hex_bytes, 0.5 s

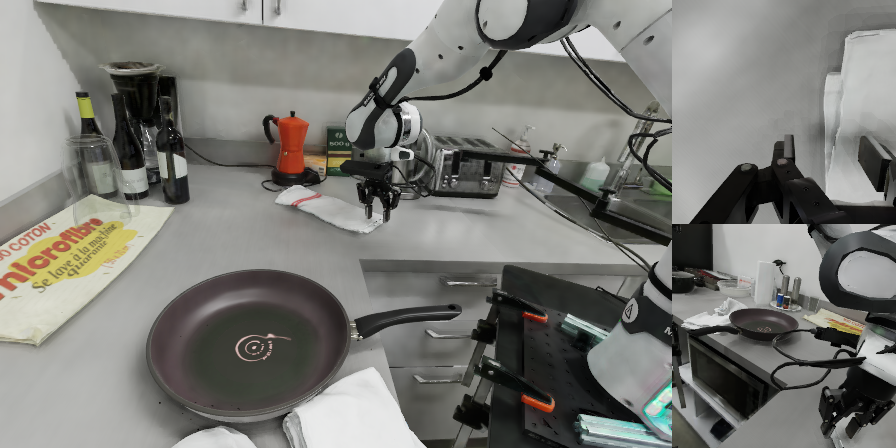R 160 440 921, 11 99 -9, -77 14 62, 51. Camera 477, 4 46 89, 100 -9 0

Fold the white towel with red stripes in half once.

7FC80E8AC80180080E6BD
